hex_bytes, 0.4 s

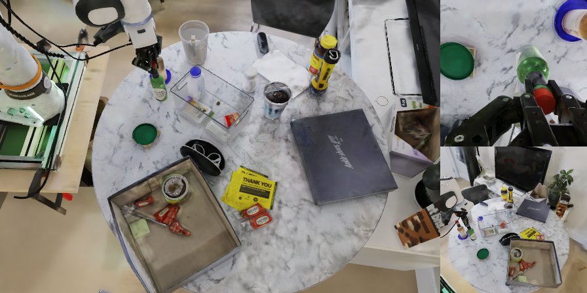R -222 781 682, 2 100 -1, 44 0 90, 22. Camera 974, 0 89 45, 100 0 0

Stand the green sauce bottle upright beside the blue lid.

80E7F989A800800800FFD
